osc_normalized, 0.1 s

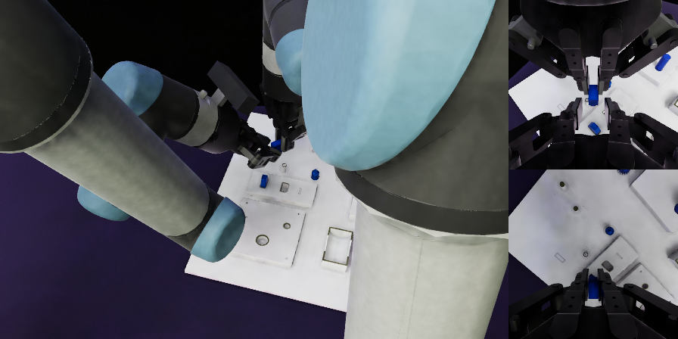R 506 -57 107, 0 0 -100, -87 -49 0, 11. L 487 -25 103, 35 -62 -71, -87 -49 0, 28. Camera -115 -3 713, 67 0 -74, -1 -100 0

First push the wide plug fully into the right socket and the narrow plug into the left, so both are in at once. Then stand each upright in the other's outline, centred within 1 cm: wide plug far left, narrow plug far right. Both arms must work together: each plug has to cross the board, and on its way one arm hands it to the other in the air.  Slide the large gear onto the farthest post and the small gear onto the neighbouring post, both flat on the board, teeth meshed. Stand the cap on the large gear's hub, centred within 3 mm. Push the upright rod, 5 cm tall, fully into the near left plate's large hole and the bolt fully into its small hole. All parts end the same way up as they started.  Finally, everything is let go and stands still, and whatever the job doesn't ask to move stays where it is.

[0.000, 0.000, 0.000, 0.000, 0.000, 0.000, 1.00, 0.003, -0.005, -0.001, 0.000, 0.000, 0.000, 0.35]
